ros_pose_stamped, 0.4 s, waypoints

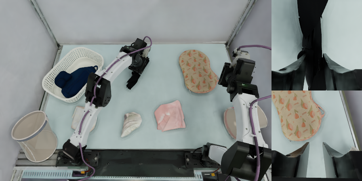R 332 -391 217, 78 -19 -60, -24 -97 0, 28. L 497 21 51, 40 -19 -90, -45 -89 -1, 32. Camera -174 1 963, 51 3 -86, 2 -100 -2
right_pose: {position: {x: 0.3318, y: -0.3910, z: 0.2174}, orientation: {x: 0.887, y: -0.109, z: 0.445, w: 0.055}}
right_gripper: {position: 0.0282}
left_pose: {position: {x: 0.4968, y: 0.0215, z: 0.0509}, orientation: {x: 0.947, y: -0.227, z: 0.224, w: 0.048}}
left_gripper: {position: 0.0321}

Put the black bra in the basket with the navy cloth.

right_pose: {position: {x: 0.3316, y: -0.3910, z: 0.2172}, orientation: {x: 0.887, y: -0.110, z: 0.445, w: 0.055}}
right_gripper: {position: 0.0279}
left_pose: {position: {x: 0.5029, y: 0.0174, z: 0.0629}, orientation: {x: 0.942, y: -0.225, z: 0.243, w: 0.054}}
left_gripper: {position: 0.0000}
